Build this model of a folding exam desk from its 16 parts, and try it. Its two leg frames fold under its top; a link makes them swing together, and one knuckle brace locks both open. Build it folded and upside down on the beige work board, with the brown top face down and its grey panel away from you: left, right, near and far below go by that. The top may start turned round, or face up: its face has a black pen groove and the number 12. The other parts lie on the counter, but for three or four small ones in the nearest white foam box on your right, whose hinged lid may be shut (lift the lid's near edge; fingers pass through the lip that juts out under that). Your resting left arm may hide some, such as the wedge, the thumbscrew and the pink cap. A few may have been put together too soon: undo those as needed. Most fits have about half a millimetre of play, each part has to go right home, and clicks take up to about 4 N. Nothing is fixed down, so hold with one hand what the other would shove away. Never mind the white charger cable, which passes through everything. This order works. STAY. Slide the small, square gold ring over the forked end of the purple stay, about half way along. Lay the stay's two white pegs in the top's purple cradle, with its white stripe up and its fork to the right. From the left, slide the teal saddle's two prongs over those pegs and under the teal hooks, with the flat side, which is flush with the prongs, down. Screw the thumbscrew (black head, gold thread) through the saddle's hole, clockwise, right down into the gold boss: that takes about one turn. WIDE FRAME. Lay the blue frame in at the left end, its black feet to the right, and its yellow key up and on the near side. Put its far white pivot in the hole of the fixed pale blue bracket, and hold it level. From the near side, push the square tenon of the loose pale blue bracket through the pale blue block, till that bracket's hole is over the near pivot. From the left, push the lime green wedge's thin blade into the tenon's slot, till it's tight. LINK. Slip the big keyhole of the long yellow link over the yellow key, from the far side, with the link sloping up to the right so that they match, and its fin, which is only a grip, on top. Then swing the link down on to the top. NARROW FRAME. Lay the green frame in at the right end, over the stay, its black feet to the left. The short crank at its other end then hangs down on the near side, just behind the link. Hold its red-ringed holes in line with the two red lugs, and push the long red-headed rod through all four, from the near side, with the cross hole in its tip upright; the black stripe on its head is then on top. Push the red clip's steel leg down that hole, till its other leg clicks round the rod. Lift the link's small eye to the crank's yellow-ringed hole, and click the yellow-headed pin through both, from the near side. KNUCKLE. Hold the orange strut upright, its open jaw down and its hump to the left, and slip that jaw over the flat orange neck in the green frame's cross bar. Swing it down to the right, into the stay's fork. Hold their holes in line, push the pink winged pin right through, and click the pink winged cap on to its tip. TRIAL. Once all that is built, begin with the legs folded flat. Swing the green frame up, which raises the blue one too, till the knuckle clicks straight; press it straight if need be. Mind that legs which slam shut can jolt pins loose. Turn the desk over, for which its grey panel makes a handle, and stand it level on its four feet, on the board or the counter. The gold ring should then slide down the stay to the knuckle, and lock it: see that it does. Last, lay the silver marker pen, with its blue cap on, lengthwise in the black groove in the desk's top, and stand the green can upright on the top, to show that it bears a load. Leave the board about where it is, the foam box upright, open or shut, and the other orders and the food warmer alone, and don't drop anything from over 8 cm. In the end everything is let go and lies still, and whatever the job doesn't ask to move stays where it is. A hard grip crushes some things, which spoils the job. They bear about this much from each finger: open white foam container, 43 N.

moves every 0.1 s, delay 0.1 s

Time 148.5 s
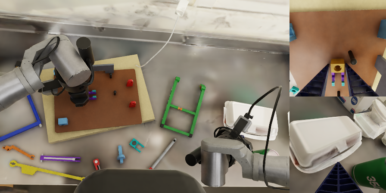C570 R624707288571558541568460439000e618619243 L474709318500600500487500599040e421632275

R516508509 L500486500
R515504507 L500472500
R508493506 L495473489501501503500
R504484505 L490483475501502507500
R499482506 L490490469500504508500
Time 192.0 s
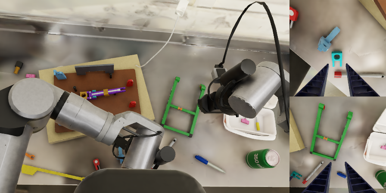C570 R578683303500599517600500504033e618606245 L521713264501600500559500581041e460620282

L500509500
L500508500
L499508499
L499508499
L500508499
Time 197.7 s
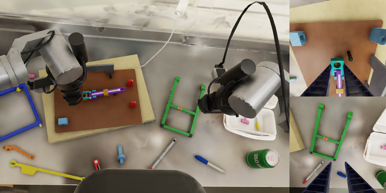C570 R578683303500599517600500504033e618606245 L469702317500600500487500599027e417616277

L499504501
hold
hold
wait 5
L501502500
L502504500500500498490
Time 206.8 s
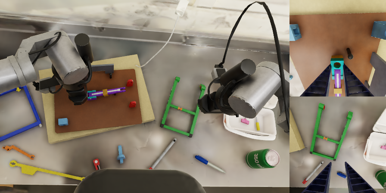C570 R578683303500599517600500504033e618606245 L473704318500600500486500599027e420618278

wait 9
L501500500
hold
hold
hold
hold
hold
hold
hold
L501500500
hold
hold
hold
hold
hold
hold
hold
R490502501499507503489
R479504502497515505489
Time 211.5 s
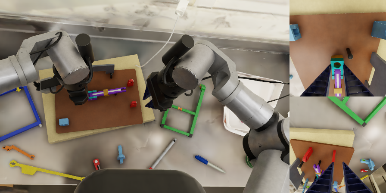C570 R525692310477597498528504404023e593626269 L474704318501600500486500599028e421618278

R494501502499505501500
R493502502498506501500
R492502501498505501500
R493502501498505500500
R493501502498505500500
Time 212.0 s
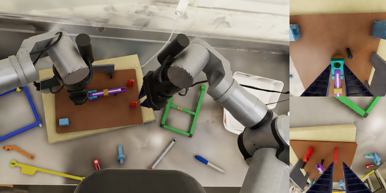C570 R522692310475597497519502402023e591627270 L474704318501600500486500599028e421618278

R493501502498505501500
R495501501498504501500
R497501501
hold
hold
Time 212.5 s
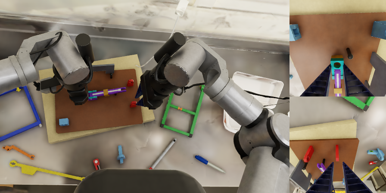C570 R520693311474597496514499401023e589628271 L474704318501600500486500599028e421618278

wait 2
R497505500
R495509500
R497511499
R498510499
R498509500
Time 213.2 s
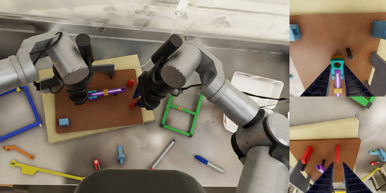C570 R518696311474596496514499401023e588630271 L474704318501600500486500599028e421618278

R498507500
R499507500
R499508500
R500507500
R501504500
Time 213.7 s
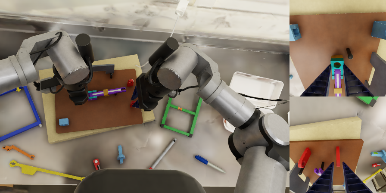C570 R517699311474596496514499401023e587631271 L474704318501600500486500599028e421618278

hold
hold
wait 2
R500500500501500500477
R500500500501500500477
R500500499500500500490
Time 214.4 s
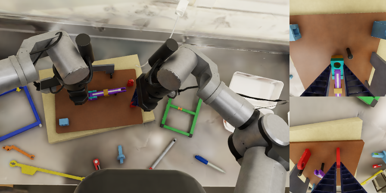C570 R517700311474596496514500401008e587631271 L473704318501600500486500599028e421618278

R500500500500500500492
R500500500500500500492
R500500500500500500492
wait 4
L501500500
L502500500
L503500500
L503500501
L502500501
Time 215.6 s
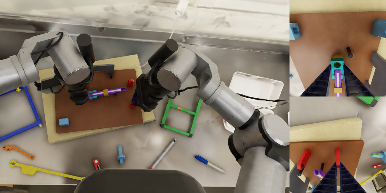C570 R517700311474596496514500401008e587631271 L474704318501600500486500599028e421618279

hold
hold
hold
L499500499
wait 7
L499500500
L498500499
L499500500
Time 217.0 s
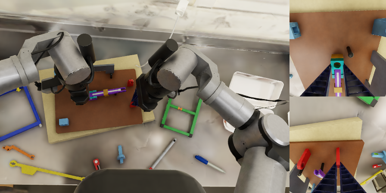C570 R517700311474596496514500401008e587631271 L474704318501600500486500599028e421618279

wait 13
L501500500
L501501500
hold
hold
hold
hold
hold
hold
L500500500500500500514
L500500500500500500514
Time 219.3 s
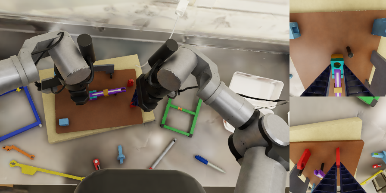C570 R517700311474596496514500401008e587631271 L474704318501600500486500599033e421618279

L500500500500500500512
hold
hold
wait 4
L500485500
L500470500
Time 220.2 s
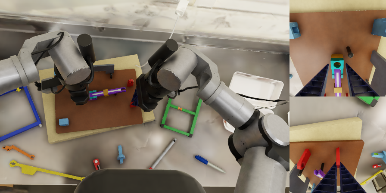C570 R517700311474596496514500401008e587631271 L474701317500600499486501599040e420615278

L497454504503492499500
L493449504504485499500
L482466509504486499500
L473485512504488499500
L467494512503488499500
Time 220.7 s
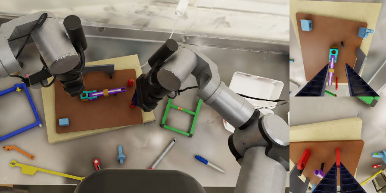C570 R517700311474596496514500401008e587631271 L466685322502600506464495593040e413608275

L468496513502488499500e483504489
L467498514502488499500e484506490
L466500513502487498500
L479499509502492499500
L479500509502492499500
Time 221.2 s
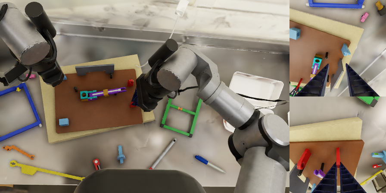C570 R517700311474596496514500401008e587631271 L452684328502600510447493585040e406609270

L472499512502490498500
L463499514502487499500
L479499508502492499500
L479500508502492499500
L472499512502490498500
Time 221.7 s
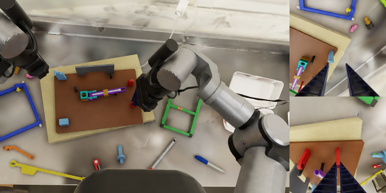C570 R517700311474596496514500401008e587631271 L439684334503599514433492574040e402608267

L464499514502488498500
L478499509501492499500
L478499508501492498500
L472499512502490497500
L464500514503487498500
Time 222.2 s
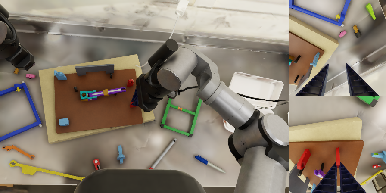C570 R517700311474596496514500401008e587631271 L426684340504599516422493562040e400609266

L479499508502492499500
L479505508501492498500e498509498
L474510511502489497500e500513499
L468514511502487497500
L479522509502488497500
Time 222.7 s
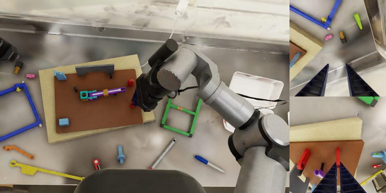C570 R517700311474596496514500401008e587631271 L413688346504598521412494546040e399613265

L488531505502488497500
L492533501502489497500
L494521500501493498500
L498517499500495499500
L500517501501494498500
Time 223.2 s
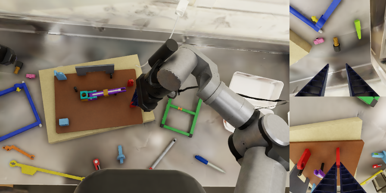C570 R517700311474596496514500401008e587631271 L409701348505597525405497530040e399619264

L500518498501495498500
L499515499501496499500
L500511499500497499500
L501509499500497499500
L500508499
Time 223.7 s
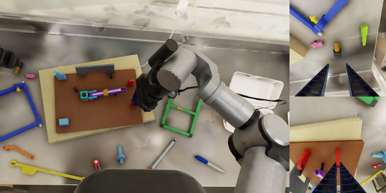C570 R517700311474596496514500401008e587631271 L409707348505596527403499523040e399622264

L500508499500498500500
L500508500
L500508500500498499500
L500505499
hold
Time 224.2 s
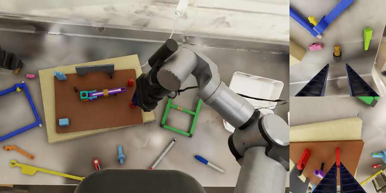C570 R517700311474596496514500401008e587631271 L409710348505596527402500520040e400624264

hold
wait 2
L500506503500499500495
L500511504501498500495
L501513504
L499509502
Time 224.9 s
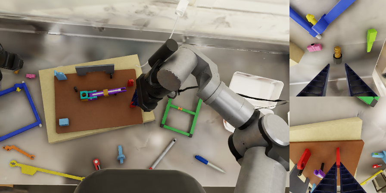C570 R517700311474596496514500401008e587631271 L410714349505596528402500518036e402626265

L500507502
L499507502
L500508502
L500508502
L500505501
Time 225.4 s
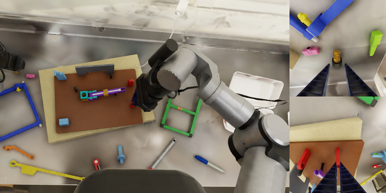C570 R517700311474596496514500401008e587631271 L410717350505596528402500518036e404628266

L500504500
L500504501
L501503500
hold
hold
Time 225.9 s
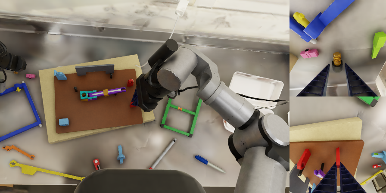C570 R517700311474596496514500401008e587631271 L410719351505596528402500518036e405629266

hold
hold
L499500500500500500463
L499500500500500500463
L499500500500500500478
L500500500500500500479
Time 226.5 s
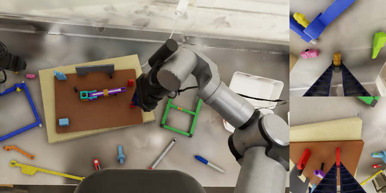C570 R517700311474596496514500401008e587631271 L410719351505596528402500518021e404628266

L500500500500500500479
L500500500500500500479
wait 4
L500486500
L500471499
L505474496499509502490
L511486491497517503490
L513493487496518503490
L511493488497518503490
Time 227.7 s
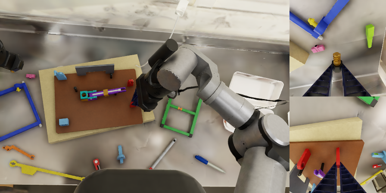C570 R517700311474596496514500401008e587631271 L413709346506597522408497539021e401624265

L512494487497519502490
L512494487498518502490
L512494488498518502490
L513494487497519502490
L512493488497519501490
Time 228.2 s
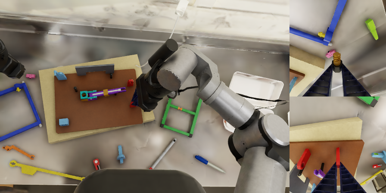C570 R517700311474596496514500401008e587631271 L418707339509598515427496568021e399621264

L511493488498518501490
L510494487498518501490
L511495486498519500490e497502497
L509495485498519500490e497503496
L509497484498518500490
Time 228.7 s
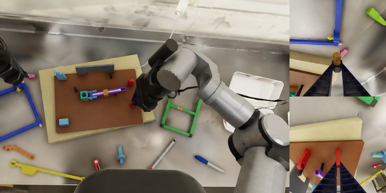C570 R517700311474596496514500401008e587631271 L423704331511599508455498589021e398621263

L507498484498518500490
L505500483498519499490
L503501482499519499490
L502502482499518499490
L501503482498518499490
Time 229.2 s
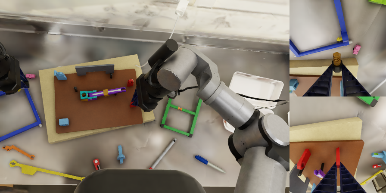C570 R517700311474596496514500401008e587631271 L424705322514599500488501599021e396621261

L499504483498518498490
L497505484499518498490
L495506484499518498490
L495506483498518498490
L494506484498517498490
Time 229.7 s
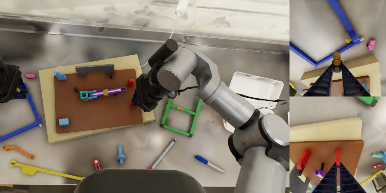C570 R517700311474596496514500401008e587631271 L423707315516598493520503598021e395622259

L494507485499517497490
L494508485499518496490
L493508485499518496490
L494507485499517496490
L495507485499517496490
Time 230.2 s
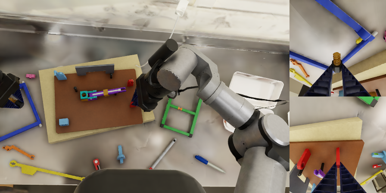C570 R517700311474596496514500401008e587631271 L418711306519597485555502584021e394624258

L496507486499517496490e500510497
L498505491500510498490e500509497
L499506494500506498490
L499507494500507498490
L499507495499506498490
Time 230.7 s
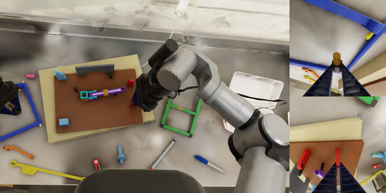C570 R517700311474596496514500401008e587631271 L417714302520596481569500572021e394627257

L500507497500503499490
L500508499
L500508499
L500508499
L500507499
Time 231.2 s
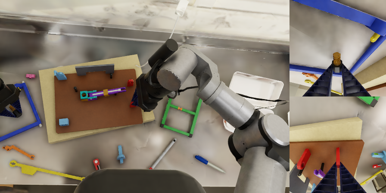C570 R517700311474596496514500401008e587631271 L417718302520596481570499572021e395628257

L501504499
hold
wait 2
L501501500499500500515
L501501500499500500515
L500500500500500500512
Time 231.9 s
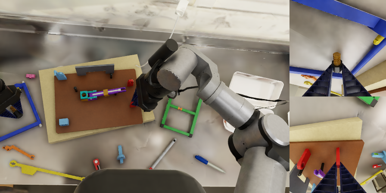C570 R517700311474596496514500401008e587631271 L417719302520596480570500572034e395629257

hold
hold
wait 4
L500498501505500506500
L499496501510500511500
L502497498512502512500
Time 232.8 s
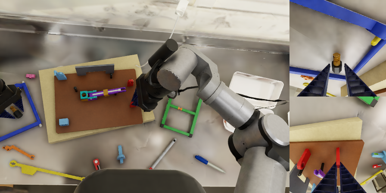C570 R517700311474596496514500401008e587631271 L416718303512599489569500573034e393627255

L503499496512502513500
L504499496511503513500
L504499496511502512500
L503500497512502512500
L503500496511502513500
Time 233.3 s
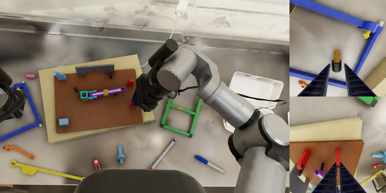C570 R517700311474596496514500401008e587631271 L415717303486598514569499572034e388622249

L504500496511501513500
L505500496511501512500
L505501495510502512500
L504501496510502513500
L505501496511501512500
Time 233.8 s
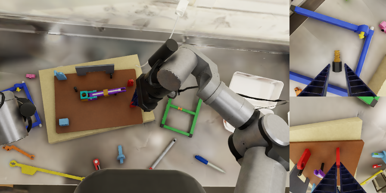C570 R517700311474596496514500401008e587631271 L415716303463586536569500572034e390628249

L505501495511501512500
L504501495510501513500
L504502495510501513500
L503502496506500507500
L502503496
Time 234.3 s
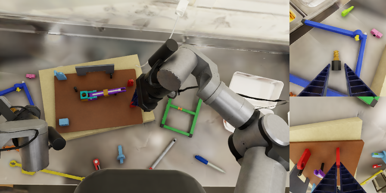C570 R517700311474596496514500401008e587631271 L417716302449571549570500572034e394637251

hold
hold
hold
L499503501
L498506501
L498508500500501500500
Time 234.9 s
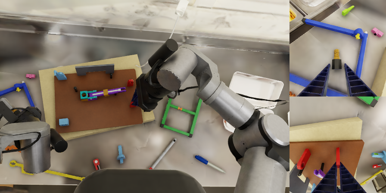C570 R517700311474596496514500401008e587631271 L416716303449570550570500572034e395638251

L499506500
L499504500
L499503501
L499502500
hold
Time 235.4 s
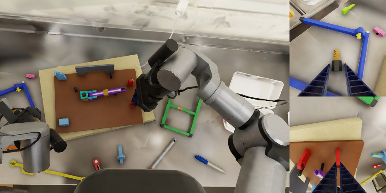C570 R517700311474596496514500401008e587631271 L416718303450570550570499571034e395639251

hold
hold
L500501499499500500465
L500501499500500500465
L500500500500500500478
L500500500500500500479
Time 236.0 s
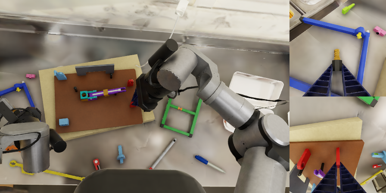C570 R517700311474596496514500401008e587631271 L415718303450570550570500571021e394638251

L500500500500500500479
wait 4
L500485500
L501471500500500499490
L507467505501498491490
L513472506501496484490
L514473508501495482490
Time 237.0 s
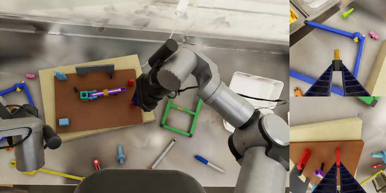C570 R517700311474596496514500401008e587631271 L418708303457577547567493574021e390630249

L515474507500496482490
L514474507501495483490
L514475507500494483490
L515476507499494483490
L514475509500494483490
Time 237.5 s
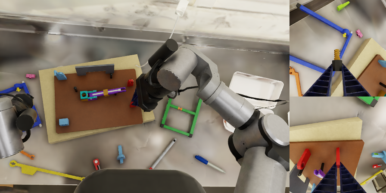C570 R517700311474596496514500401008e587631271 L426696304480589541554475580021e385617245

L515478509499494483490
L516480508498494484490
L519483509497493484490
L520485511497493483490
L522490511497494483490
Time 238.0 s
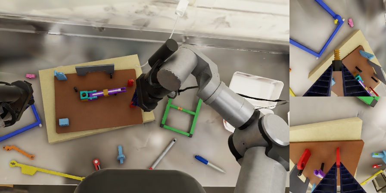C570 R517700311474596496514500401008e587631271 L437687307505594534535467588021e383610242

L522493510496493484490
L524498509495493484490
L525500510495493484490
L525503509494494484490
L524504509494494484490
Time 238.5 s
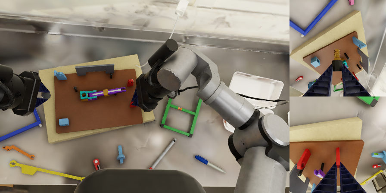C570 R517700311474596496514500401008e587631271 L452687311532591525512470595021e385615245

L524506509493493484490
L524506509493493484490
L524506509493494484490
L524506509492494484490e510529507
L522506508492495486490e511528507
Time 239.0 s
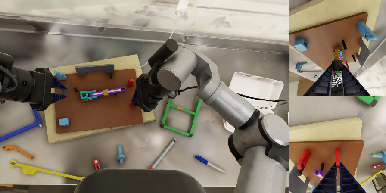C570 R517700311474596496514500401008e587631271 L464689315553583518496482598021e388624248

L518505507493496488490
L513504506494496491490
L507502503497498495490
L506501502498499496490
L508502503497498495490
